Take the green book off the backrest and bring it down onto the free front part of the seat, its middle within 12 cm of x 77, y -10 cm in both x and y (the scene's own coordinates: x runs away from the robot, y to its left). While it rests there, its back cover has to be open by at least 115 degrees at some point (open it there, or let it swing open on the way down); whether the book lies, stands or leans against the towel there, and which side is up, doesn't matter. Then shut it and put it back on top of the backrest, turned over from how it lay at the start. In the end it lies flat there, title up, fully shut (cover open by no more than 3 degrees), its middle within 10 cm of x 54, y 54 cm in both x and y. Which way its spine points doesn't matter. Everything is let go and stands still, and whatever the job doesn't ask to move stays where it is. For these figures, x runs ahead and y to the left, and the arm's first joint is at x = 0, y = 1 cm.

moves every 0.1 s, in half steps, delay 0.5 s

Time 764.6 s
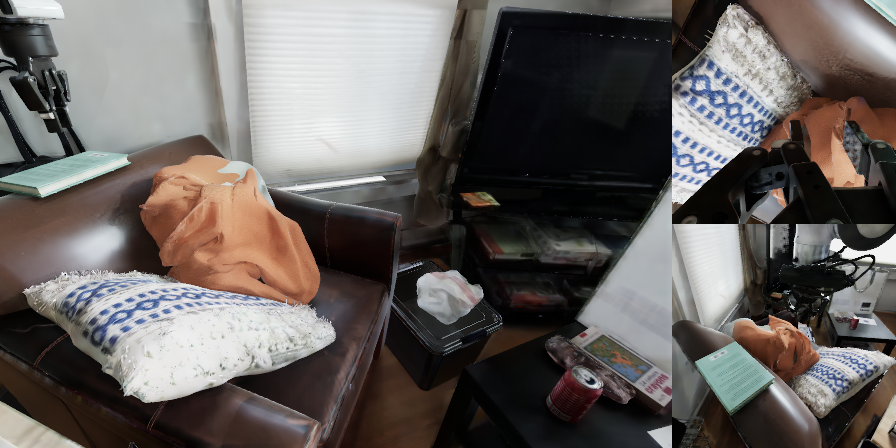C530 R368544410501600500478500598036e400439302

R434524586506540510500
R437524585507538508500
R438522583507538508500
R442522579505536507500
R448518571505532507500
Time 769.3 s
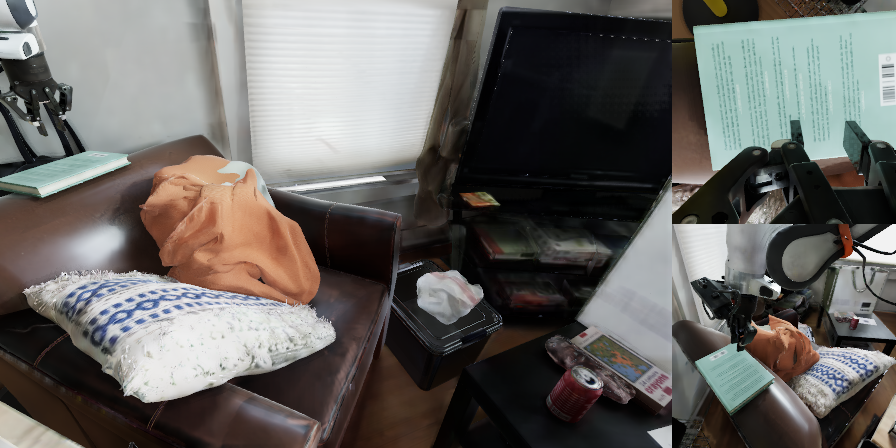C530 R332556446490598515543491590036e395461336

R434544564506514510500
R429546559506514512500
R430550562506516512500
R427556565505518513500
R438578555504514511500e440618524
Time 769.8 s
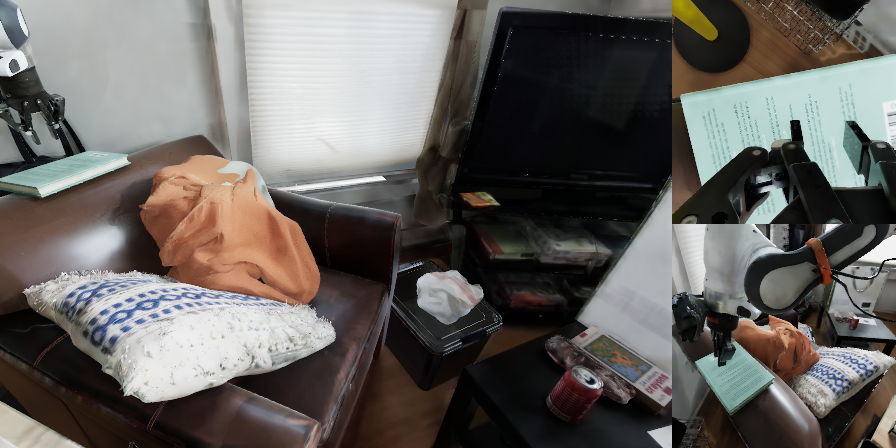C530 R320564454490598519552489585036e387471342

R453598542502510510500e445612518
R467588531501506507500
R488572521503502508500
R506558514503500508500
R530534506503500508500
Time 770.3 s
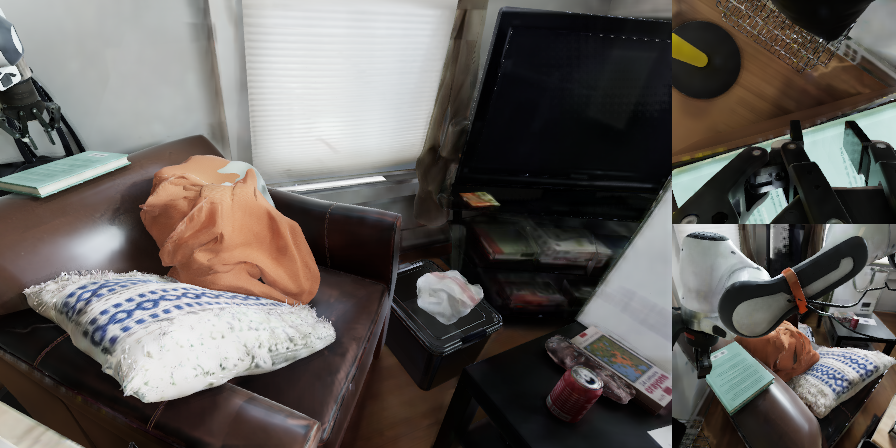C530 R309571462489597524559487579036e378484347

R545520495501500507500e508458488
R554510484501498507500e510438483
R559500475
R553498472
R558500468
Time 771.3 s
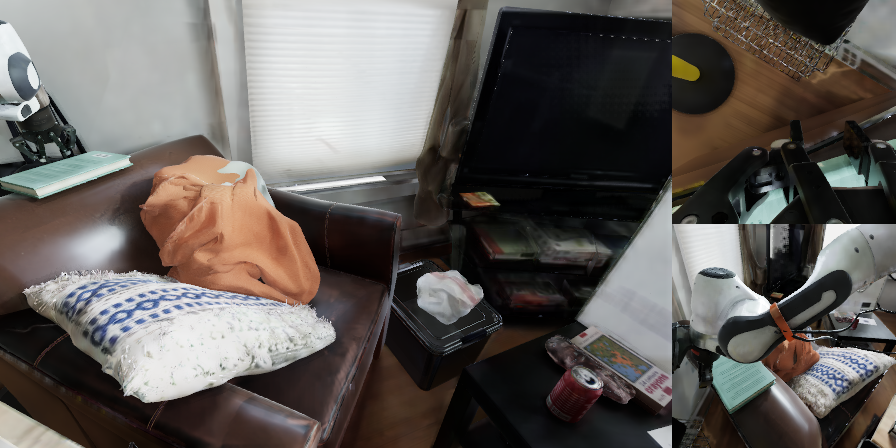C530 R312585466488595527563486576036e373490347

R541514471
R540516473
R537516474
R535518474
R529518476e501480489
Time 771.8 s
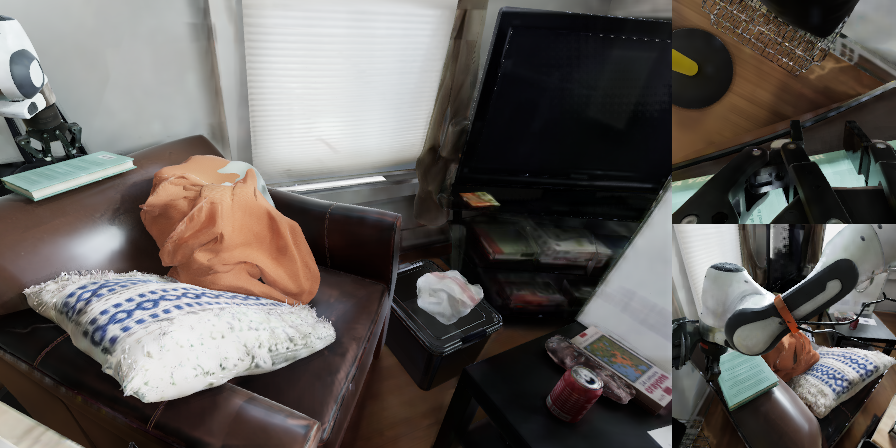C530 R317583464487595527563487577036e373484345

R527520477e498484490
R526520479
R523520480
R523520480
R520520481
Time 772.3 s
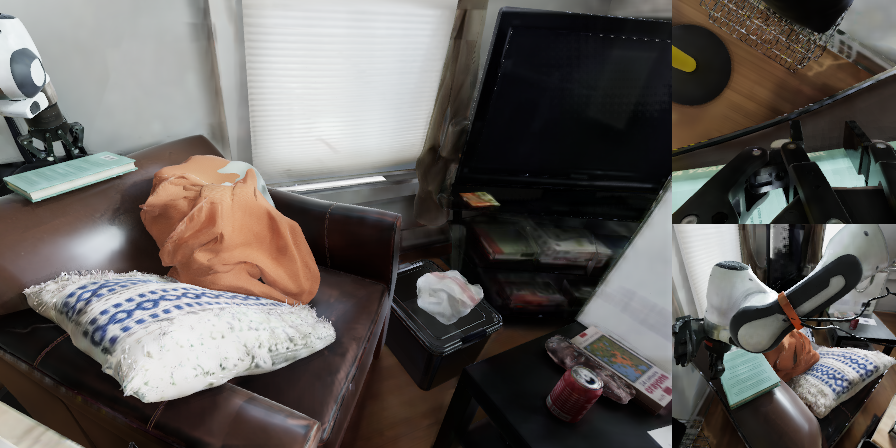C530 R320582463488595527563486577036e374481344

R520520481
R518520482
R517520484
R514520485
R514520485
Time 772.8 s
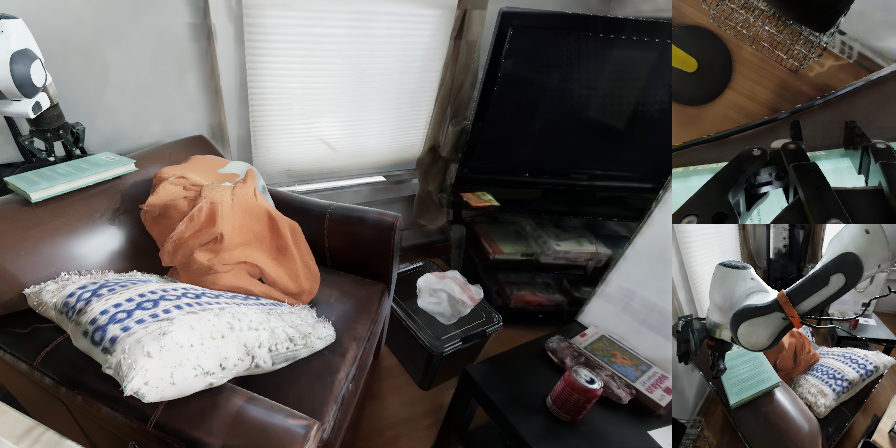C530 R321582463487595527563487577036e373480343

R513520486
R507492490494504504516
R501464494495506506516
R505436489491514518512
R509412486489522528500
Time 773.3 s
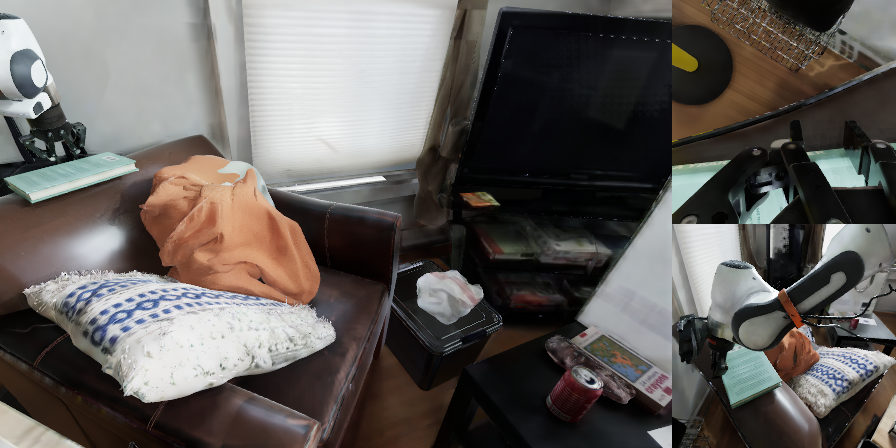C530 R321582462486595527562487577036e374479342

R521416475487528536500
R530428461484530541500
R540458444485532544500
R547478434487532545500e560424462
R554492429490532544500e561430461
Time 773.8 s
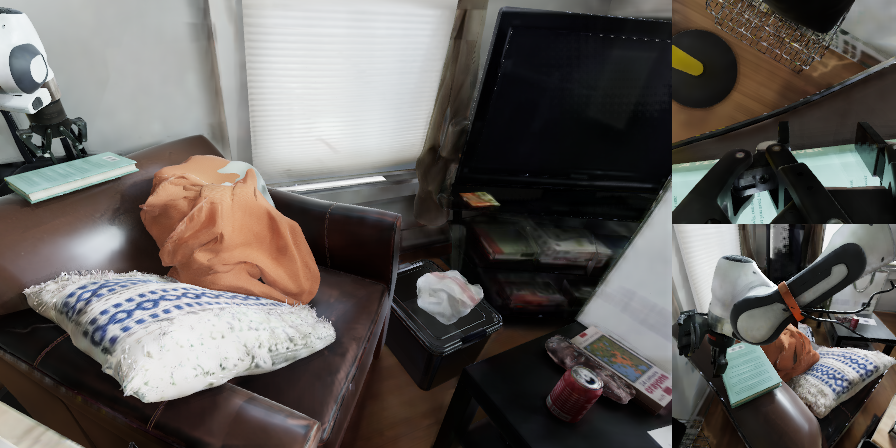C530 R322578462484595526566491575052e375477342

R558498426491530542500
R558496426491530542500
R562492428491530542500
R562488432492532540500
R563486435492532540500
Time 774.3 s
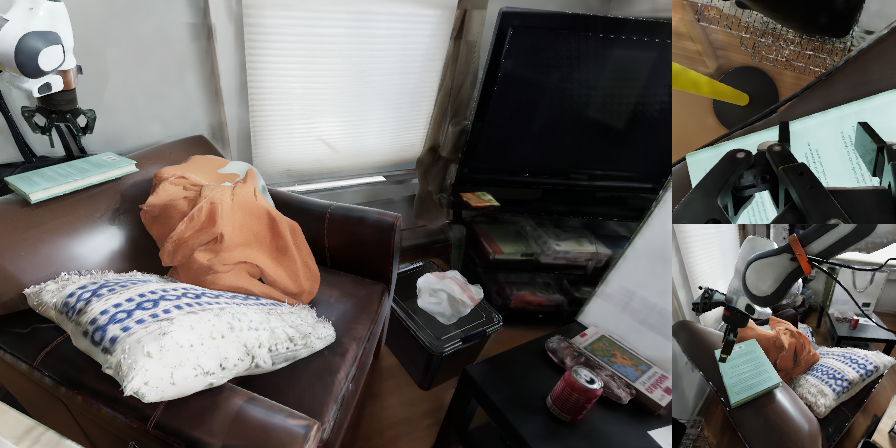C530 R329568457465591523579516559051e384466337

R560486436492532540500
R562488436493532539500
R559486437492532540500
R559484437492530540500
R557482441493530543500
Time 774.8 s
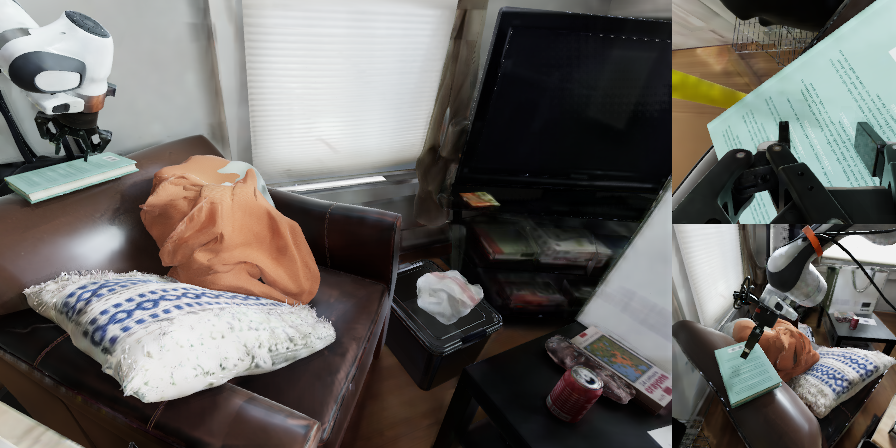C530 R341570444446580525581543540051e395457332

R556482443493530543500
R551488449493532543500
R546496456493532543500
R533514469493532543500
R523528480493532543500
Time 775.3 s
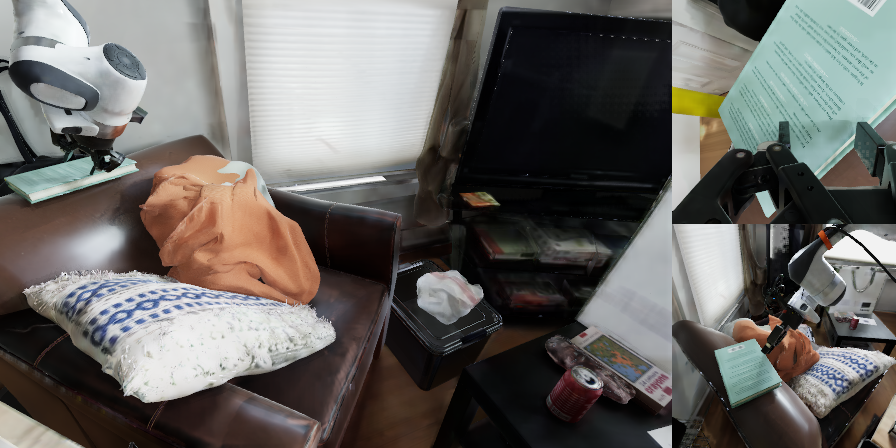C530 R353572433433567533574565518051e404451326

R512538494493528537500
R505542507496524531500
R501540516496518527500
R499534521499514521500
R499528524500512518500
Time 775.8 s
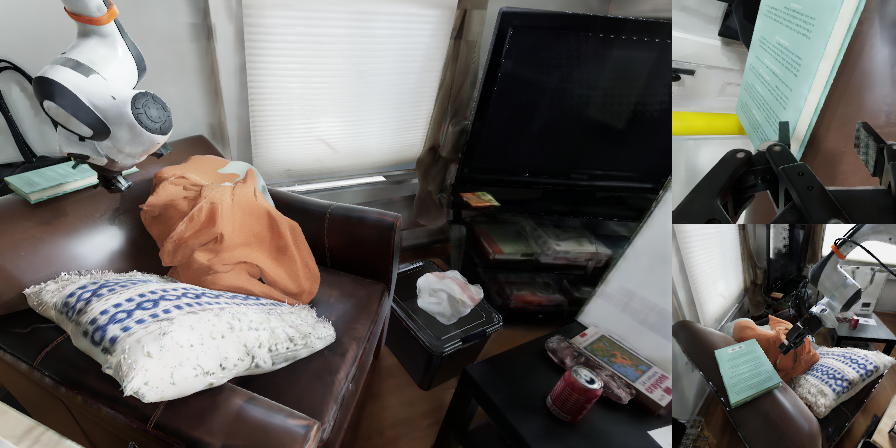C530 R363574422426550544555583498051e411449323

R500522527501512516500
R500518527502510514500
R501516530502510514500
R501516530503510512500
R503516530503510512500
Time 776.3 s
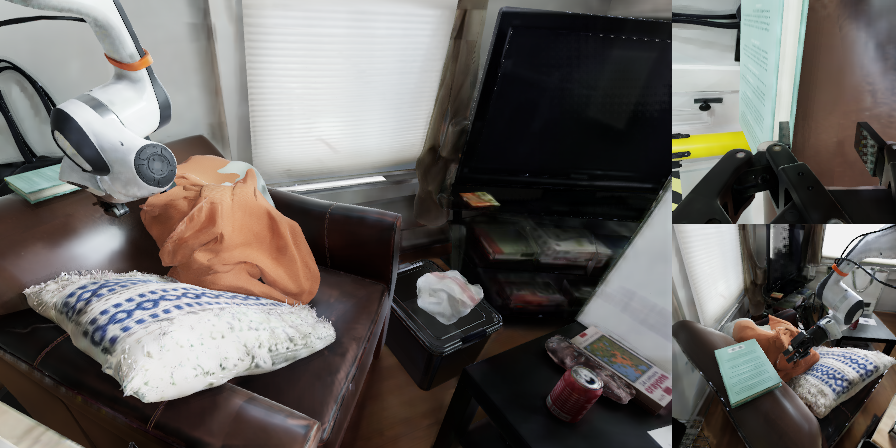C530 R364581419424540551540591487051e415453328

R503510530503506508500
R503506530504504506500
R503500530505504504500
R501498530505502504500
R501498530505502504500
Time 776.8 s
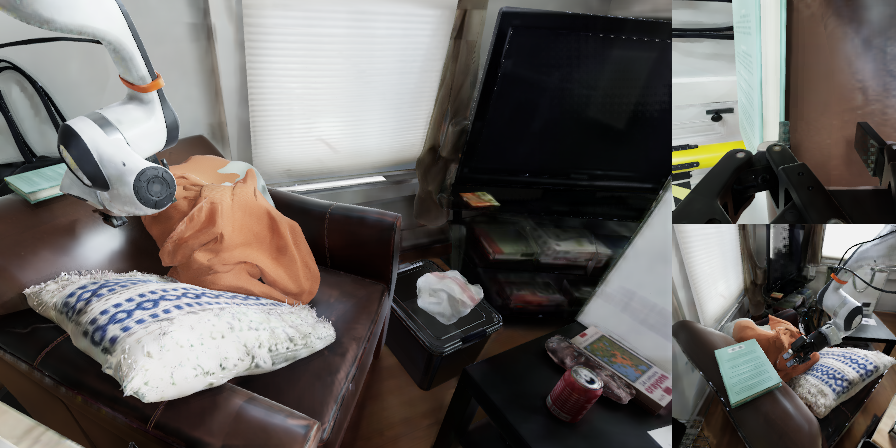C530 R364585419424536555532593484051e417456331

R501498530
R501500525
R500502518
R498504508
R496502503
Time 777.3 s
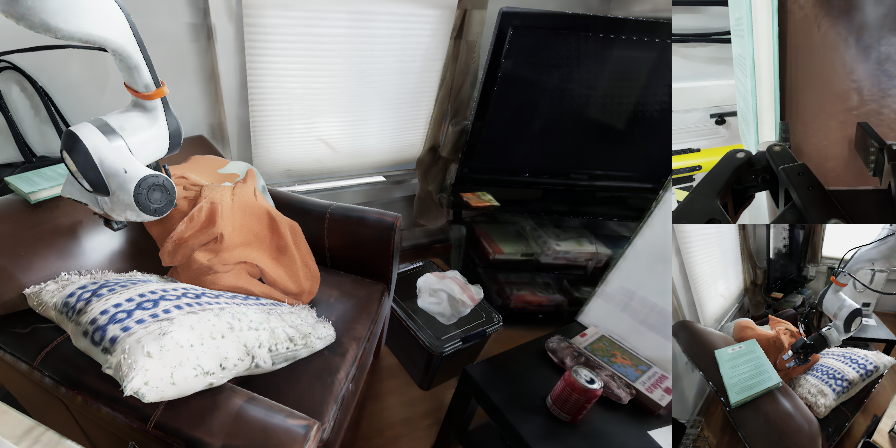C530 R364586419425535556530594483051e418457333

R496500498
R497496496
R499496497
R500496496
R502496496
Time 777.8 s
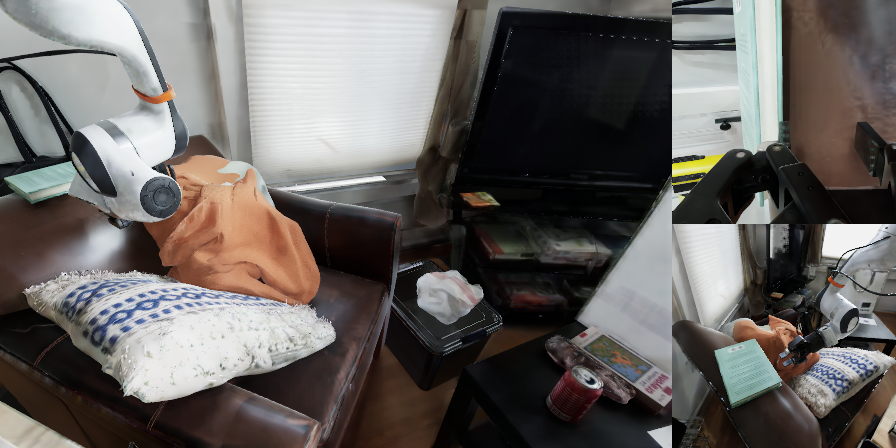C530 R364587423425532557528595484051e419459334

R502496496
R502496496
R502498496
R502498496
R502498496
R502498496
R500498496
R500498496
R500500496
R500500496
R500502496
hold
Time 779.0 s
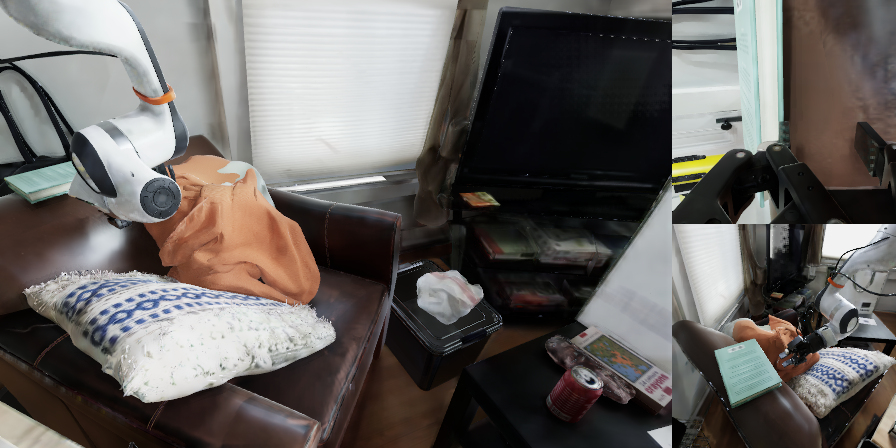C530 R364586423424532557528595485051e419460334

hold
hold
hold
hold
R488500512
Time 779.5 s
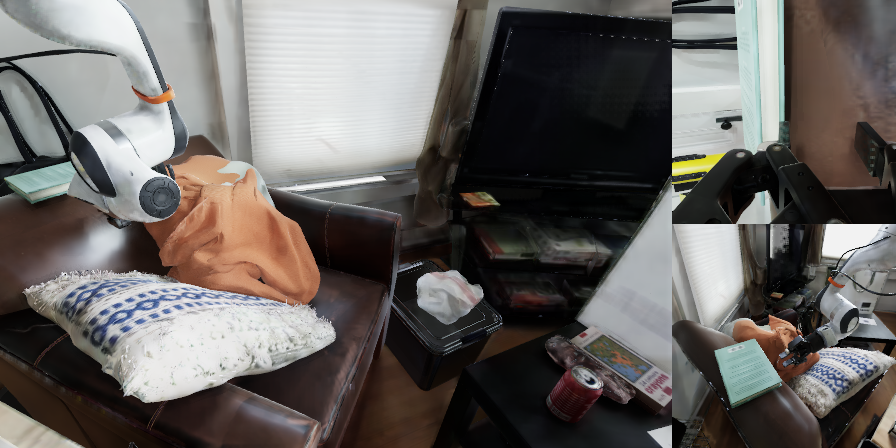C530 R364586422424532557528595484051e419459334

R475502524500498500500
R466502534
R460504541500496500500
R461510543
R465514541
R469520536
R473520533
R479520530
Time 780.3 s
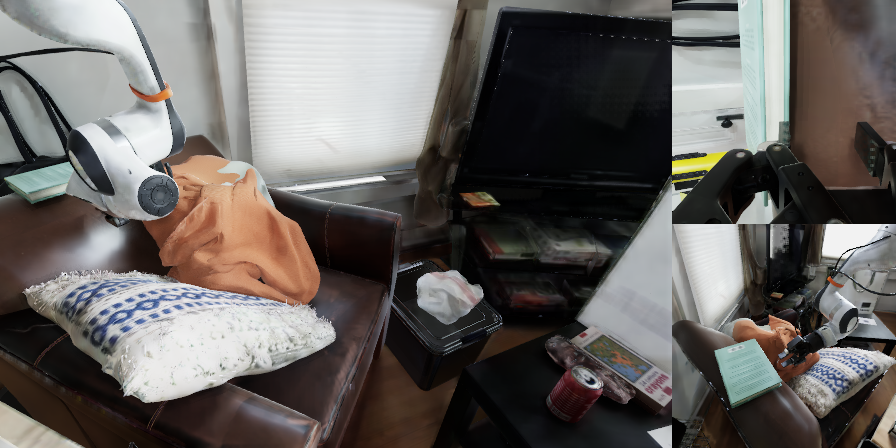C530 R362585423424532556529595486051e419459334

R479520530496502505500
R479518530496502505500
R477518529496504505500
R481518526
R484518523
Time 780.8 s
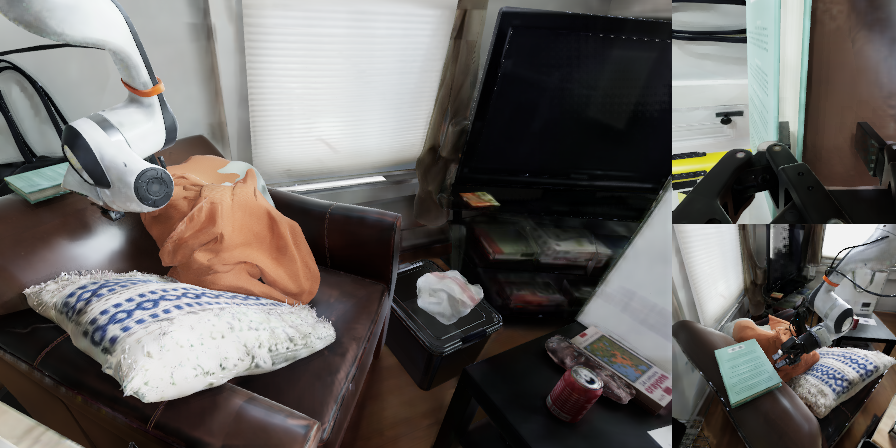C530 R357585427423532555530595487051e417460336

R488518521
R490516520
R492516516
R494512513
R497506507
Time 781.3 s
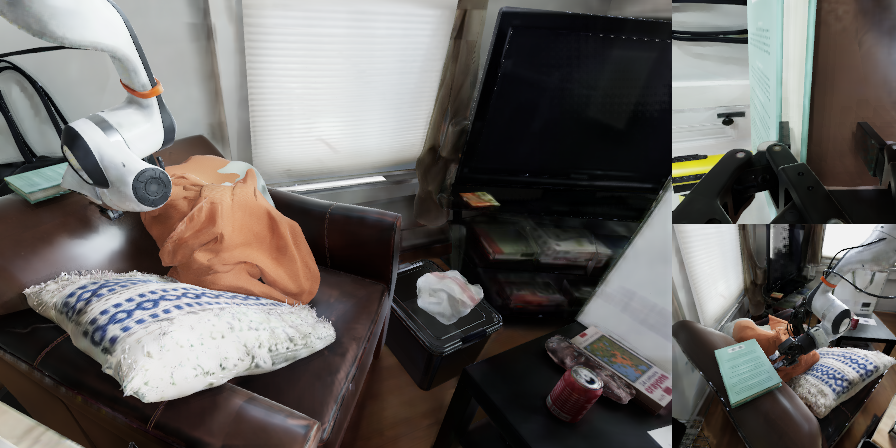C530 R355585428423531555529595487051e416462337

R498502504
hold
hold
hold
hold
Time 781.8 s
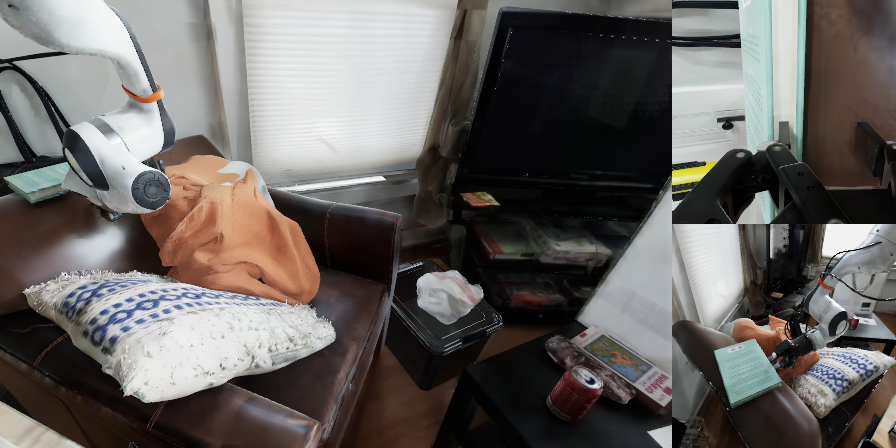C530 R354587431423531556528595485051e416464339

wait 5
R498490499
R498484499
R497476501
R496468500502498501500
R493462501505502503500
R490458502506504505500
R486462502507508508500
R484466501509510509500
R482474500512510508500
R486482498513510506500
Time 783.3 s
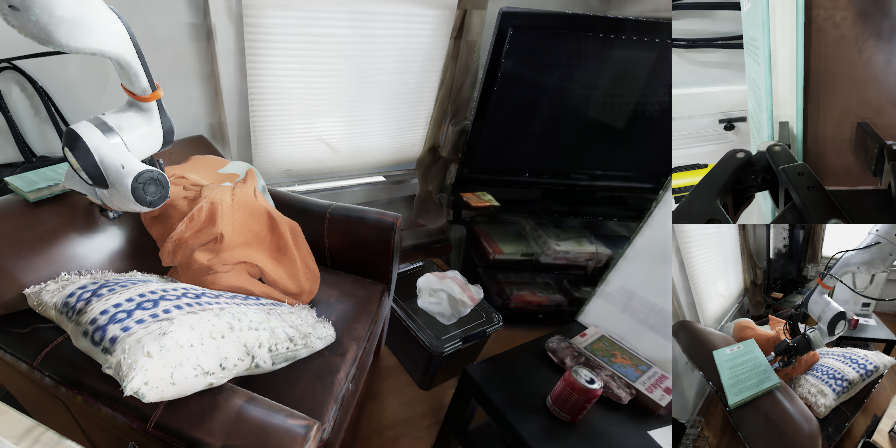C530 R353586432423531556527595485051e416464339

R488488497513508504500
R495494491512506503500
R495498491512504503500
R496500494512506503500
R494502495512506503500
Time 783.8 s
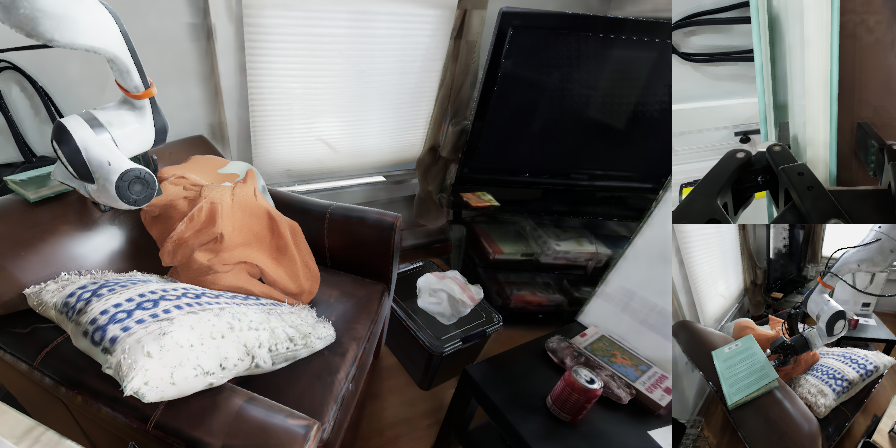C530 R349581435425526561522597485051e415463339

R496502494510504503500
R499500493509502500500
R503498493507502499500
R505498494507500499500
R505498494507500499500
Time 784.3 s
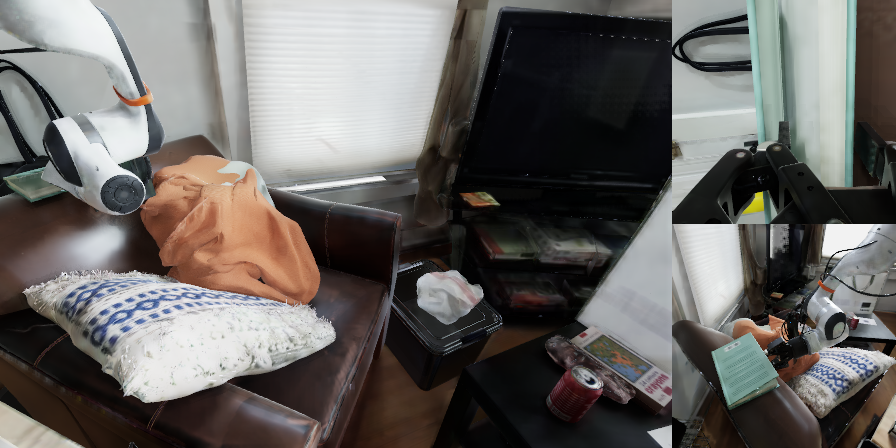C530 R347580437428522566518598487051e414464339

R506498492507500499500
R506498492507500499500
R506500492
R508500493
R509500495
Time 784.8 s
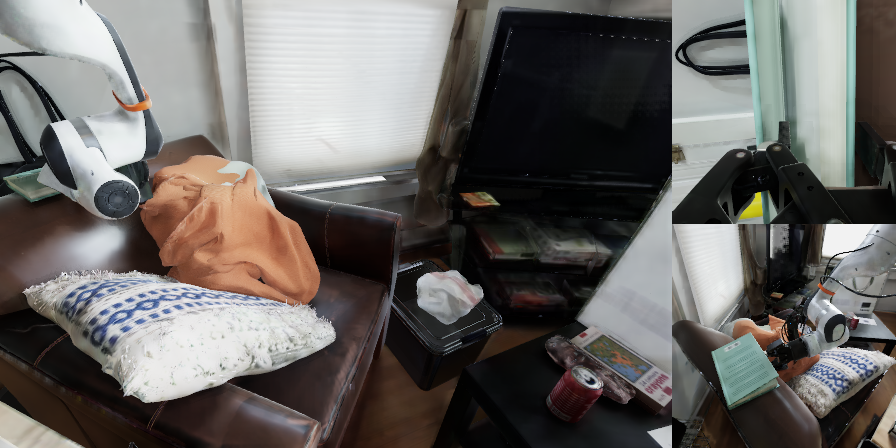C530 R346581437429521567517598488051e414465340

R508498497
R504498500
hold
hold
hold
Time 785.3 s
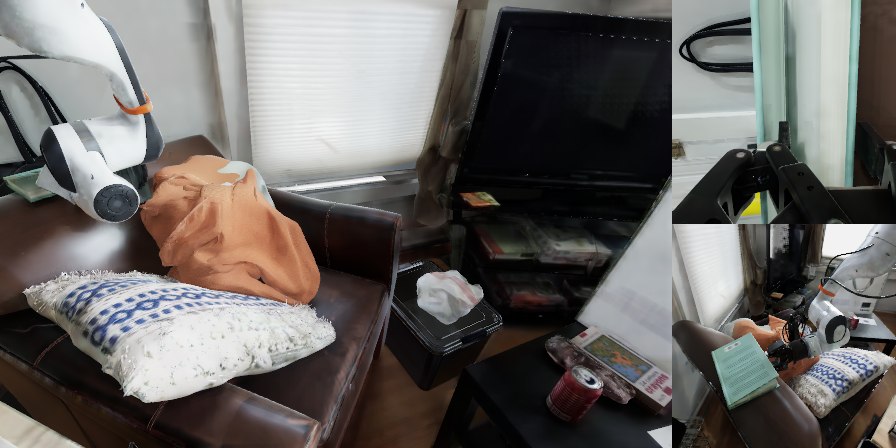C530 R346581436429519567518598491051e414465340

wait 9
R498498499500500500460
R498498499500500500460
R498498499498500499460
R498500499498500499463
R498500499498500499473
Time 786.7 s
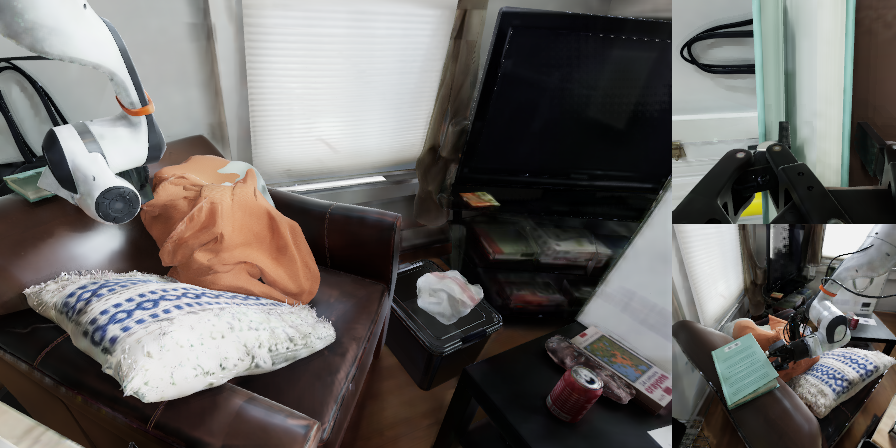C530 R347581436429519568517598491051e414465340

R498502499498500499474
R499502497498500499475
R501502498498500499475
hold
hold
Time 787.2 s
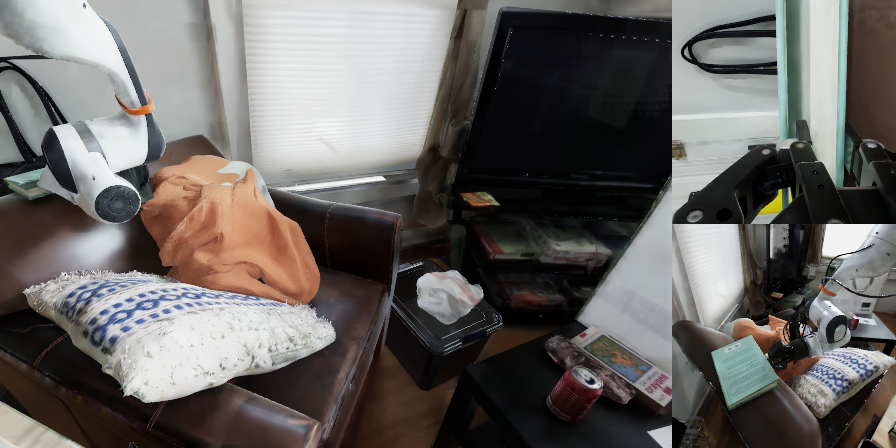C530 R346580436429518568517598491026e414464340

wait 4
R501504498
R501504498
R501504498
R501504498
R501504498
R501504498
R501504498
R501504498
R501504498
R501504498
R501504498
R501504498
R501504498
R504488497
R506472496
R512446494
R517422493
R521398493
R523382493
R517396497508498502490
R508412502512496503490
R500430504513496504490
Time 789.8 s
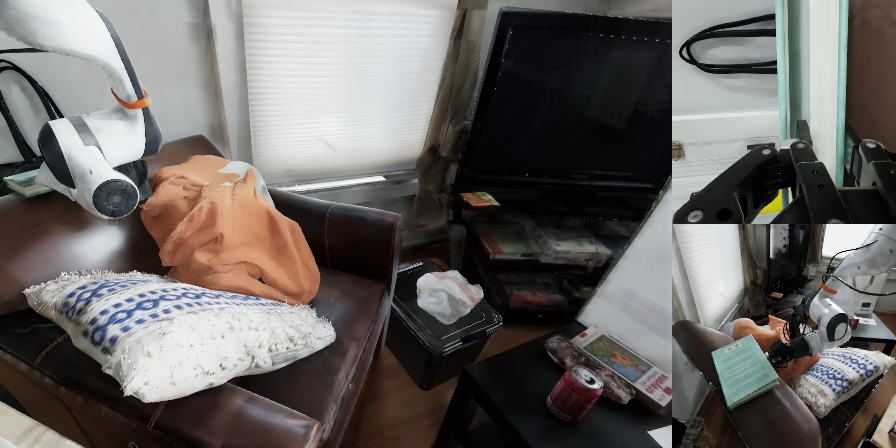C530 R347579435429521567518598489025e413462338

R494446508515494505490
R492450512515494505490
R493450514515494505490
R493452514515496505490
R496462513512496503490
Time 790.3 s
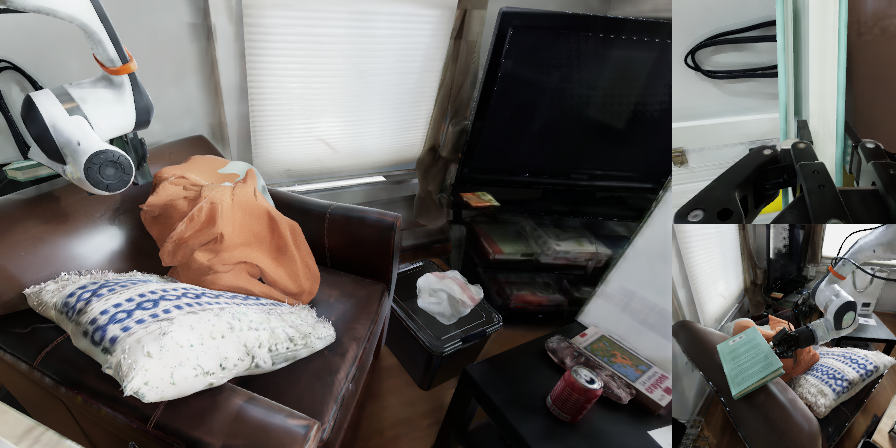C530 R351570433431525568519597484025e411454330

R496478509508498502490
R496492505
R496502503
R497506501
R499506502
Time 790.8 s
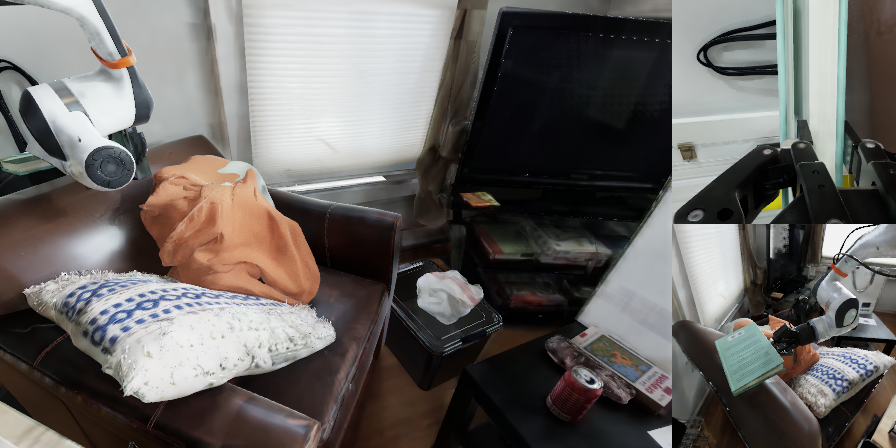C530 R350565434429521567518598488025e412453328

R499506502
R516502490497490496490
R531498477495478491490
R552490465491466487490
R570478461487460485490
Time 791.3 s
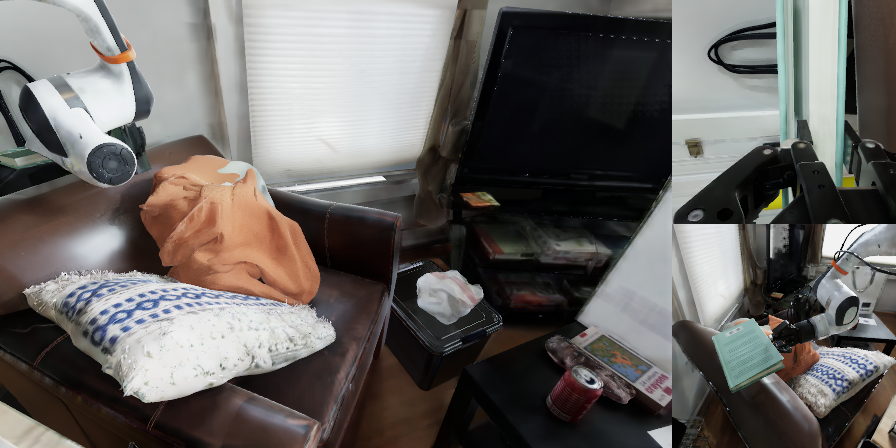C530 R350562434429519567517598491025e412452327

R575468459486458482490
R576462457486456482490
R573462455486456482490
R571464454485456481490
R572466457487456481490
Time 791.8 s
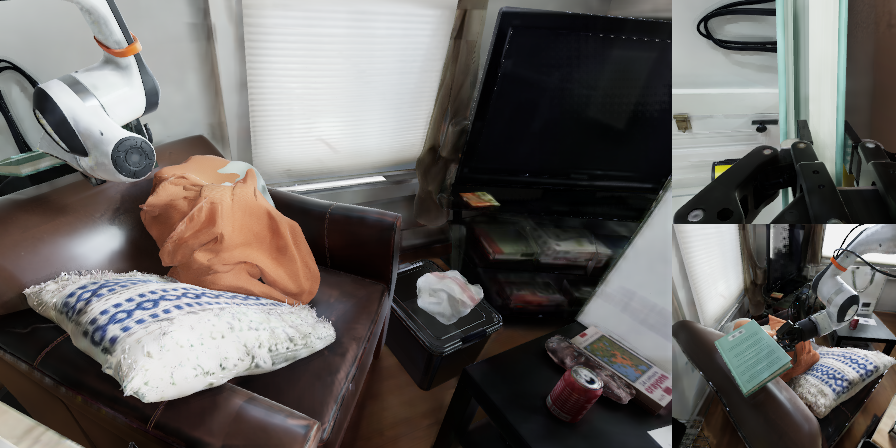C530 R353564430421524557524597493025e414451326

R573468460487456481490
R576468466489456481490
R579470469489456481490
R583472476492456480490
R583474480493456481490
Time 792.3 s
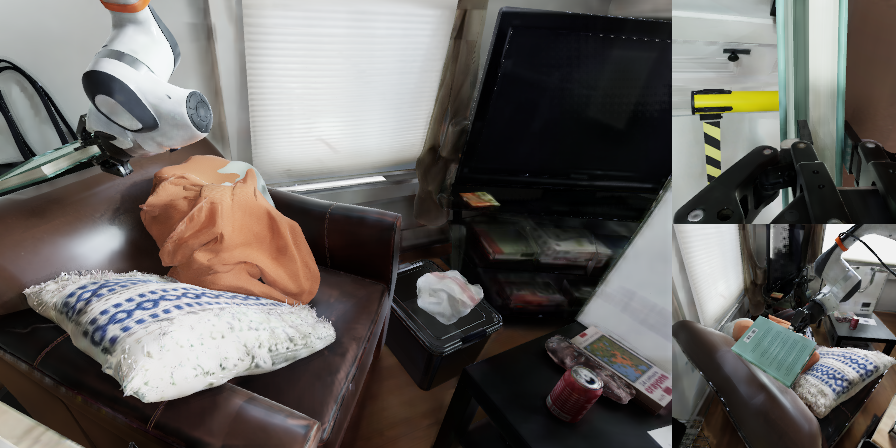C530 R367559420412538528539592498025e417448320

R584478487496456480490
R586484493498454481490
R588488498500454482490
R589490503502454483490
R590494506505452485490
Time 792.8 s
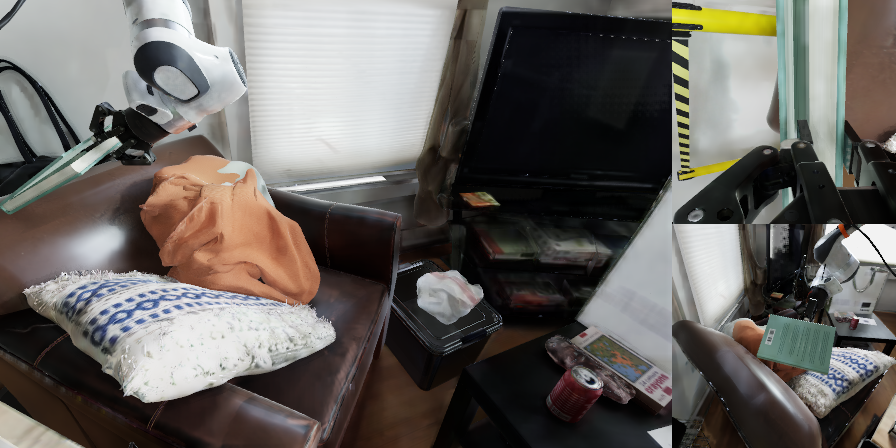C530 R381555409414551497551586510025e420448319

R592496507509452486490
R593496509511450487490
R594498512511450487490
R595498515512450488490
R594502517512450488490
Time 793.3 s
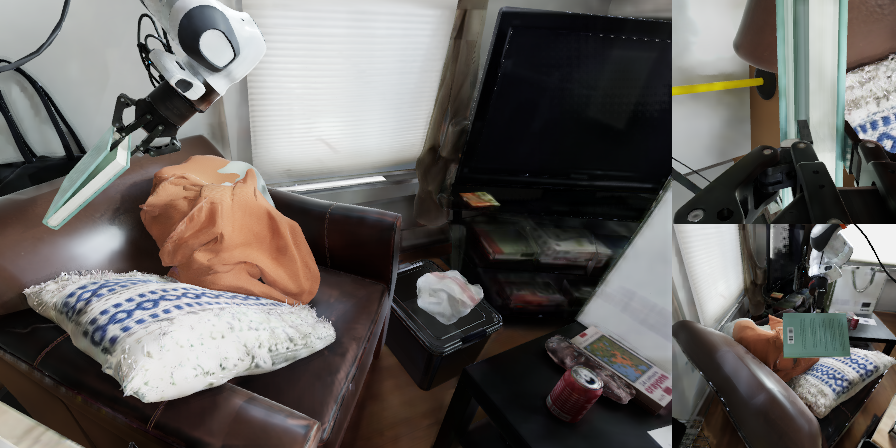C530 R398552403428563472557577527025e422450322

R595504519514448489490
R594508521513448491490
R565506522509462495490
R564508524509462495490
R569512527511458496490
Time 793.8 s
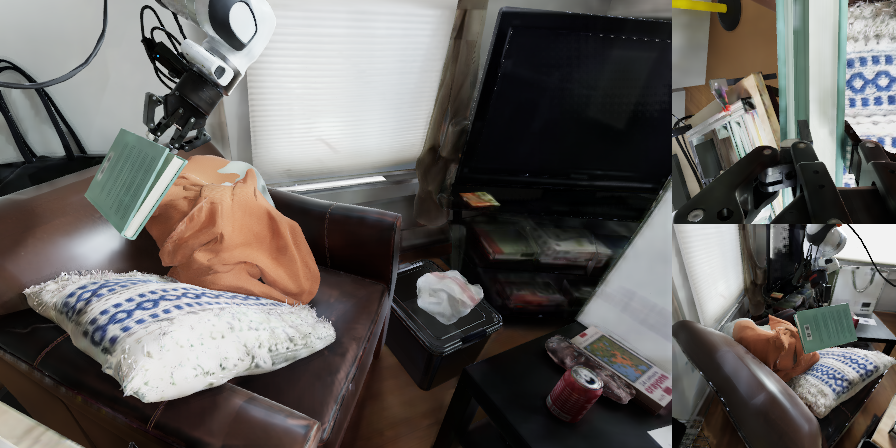C530 R416552400448573456553569550025e425453326

R557510525508466497490
R563512526508462497490
R572514530511458496490
R560512527508464497490
R567516532510462498490
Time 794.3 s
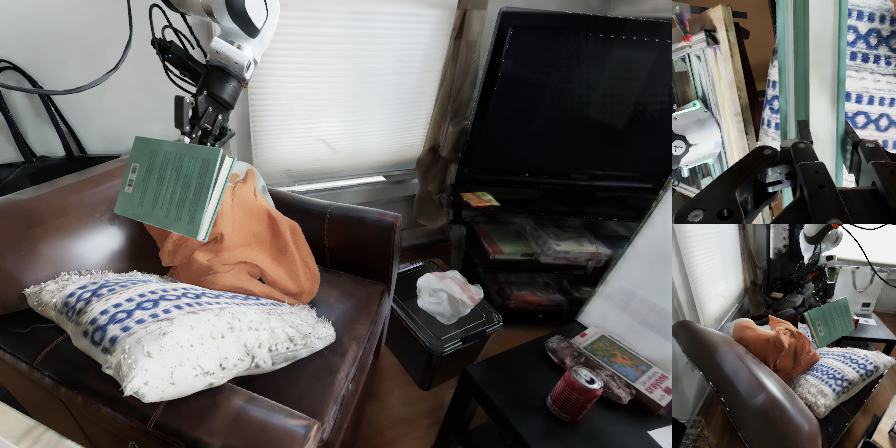C530 R432553401466579449541561568025e427456329

R573520537512458497490
R564520538512464499490
R569524540513462500490
R578528542513458500490
R566526538512464499490
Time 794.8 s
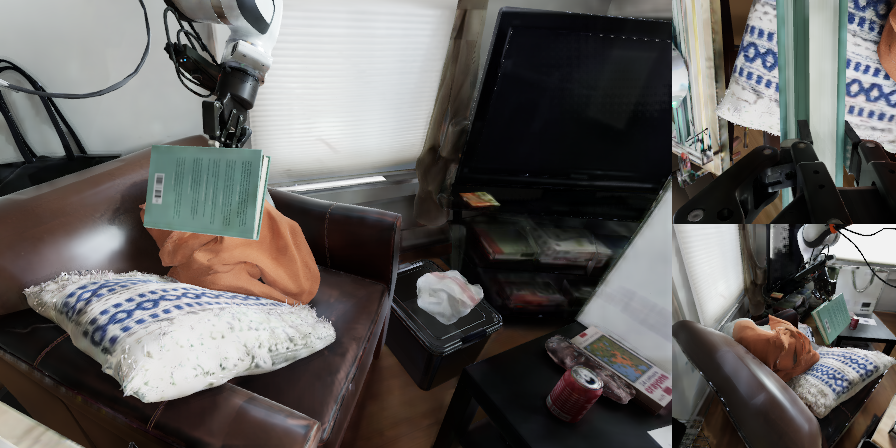C530 R445554401480582447526557578025e428458331

R569530540512460499490
R575534543513456500490
R563530539511462501490
R568536539511458501490
R572542539511454501490
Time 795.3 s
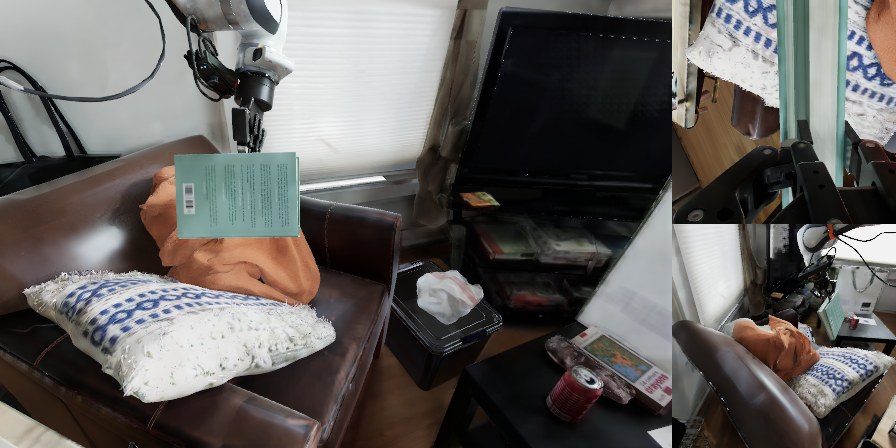C530 R459557404493585449508552585025e429460332

R558536537509462500490
R560542538509458500490
R563548539508454502490
R552540536509460500490
R555548533508458502490
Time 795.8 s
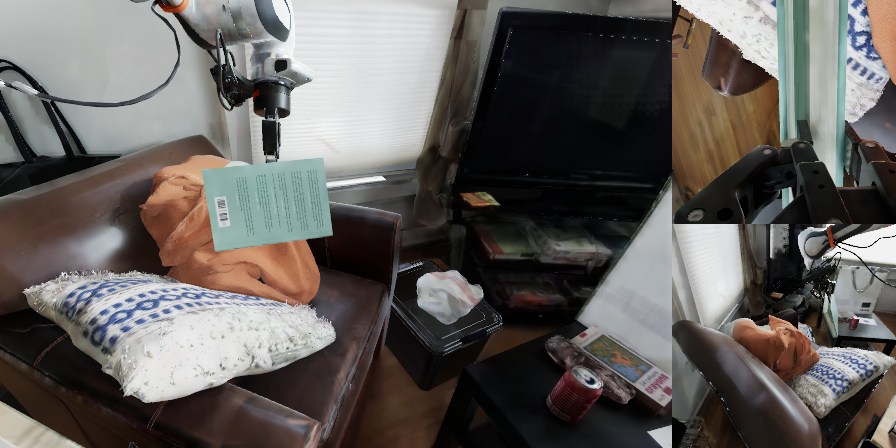C530 R471562408504588453487547587025e431462333

R559556535508452502490
R547546532506460501490
R549554532506458501490
R552560534506454501490
R544550532504460500490
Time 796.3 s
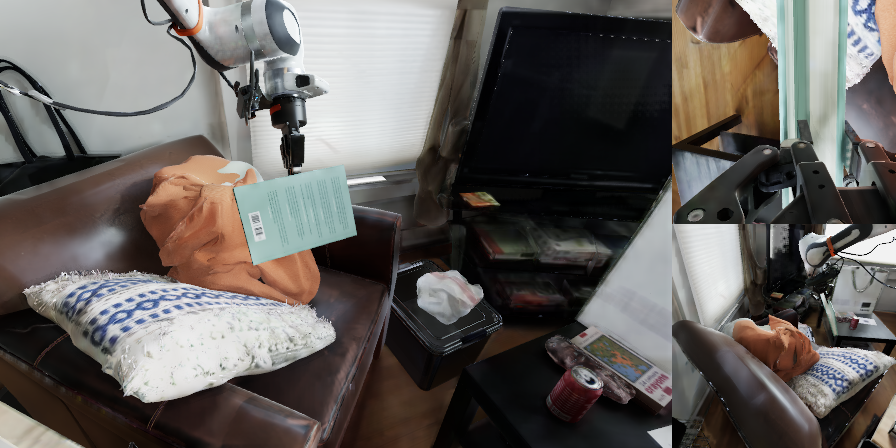C530 R482569412514590459467543584025e434465335

R546556533504456500490
R549562537506452501490
R543554536506458501490
R541564535504460500490
R539572534504460500490
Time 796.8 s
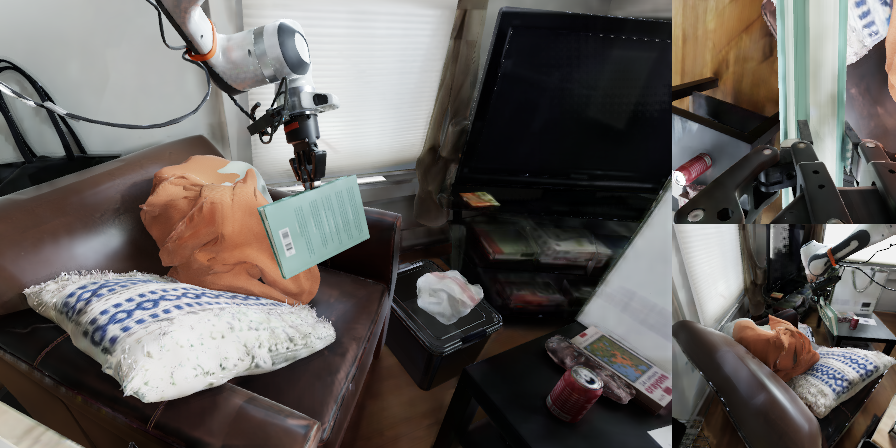C530 R492578415521591466447541575025e437469336

R539576539505458498490e526546515
R535586542505458498490
R530592543504460500490
R527596546504462500490
R520576545504470500490
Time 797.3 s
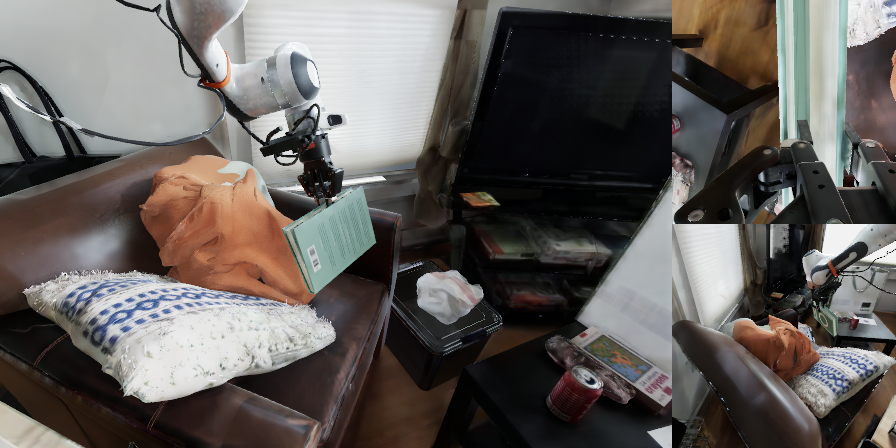C530 R500588418527592472431538561025e441474337

R519576549504472500490
R519574549505472498490
R519572549505472498490
R518568546505476498490
R514548540505482498490
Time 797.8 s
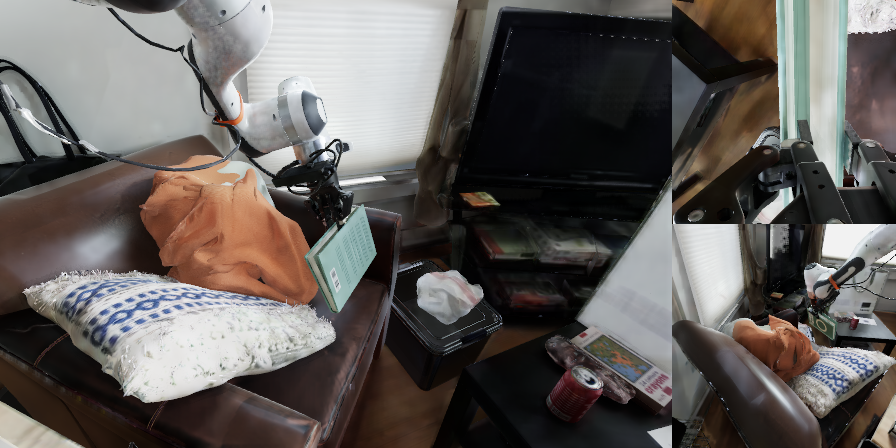C530 R506604420532592479420538546025e446481340

R514540540505482498490
R513534537506484496490
R511530537504484495490
R510530534504484495490
R509528533504484497490
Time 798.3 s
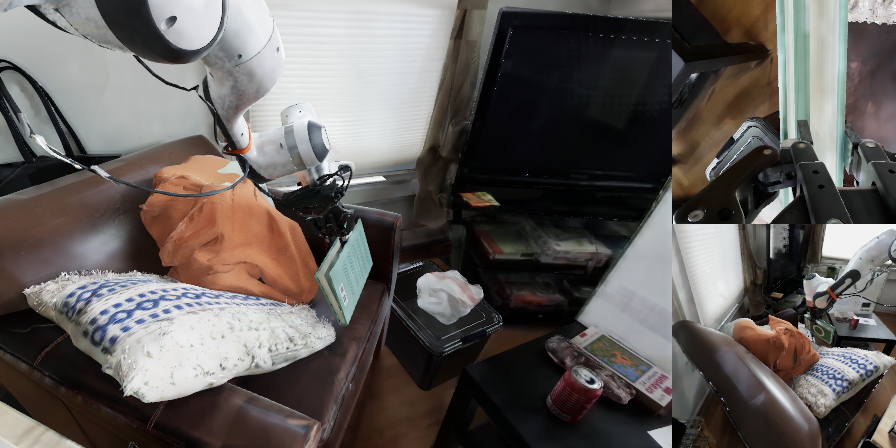C530 R508617423533593483414537536025e449490342

R509526533504486497490
R509526533504486495490
R509526533504486495490
R508522530506488496490
R506516529504488495490
